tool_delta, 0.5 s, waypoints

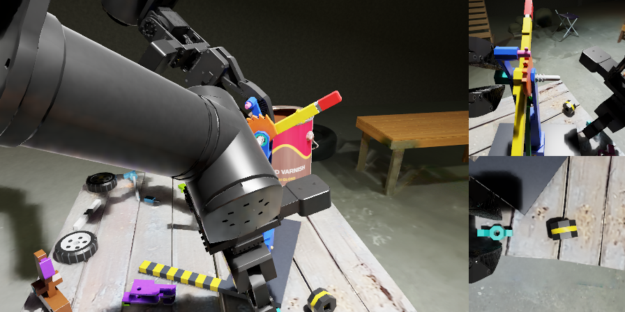R 49 447 376, 24 97 7, 30 -1 -95, 38. L 55 207 583, 70 64 -31, -61 77 20, 21. Camera 467, 0 41 91, 100 0 0

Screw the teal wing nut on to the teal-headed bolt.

R501500500500500500462 L500500500500500500479
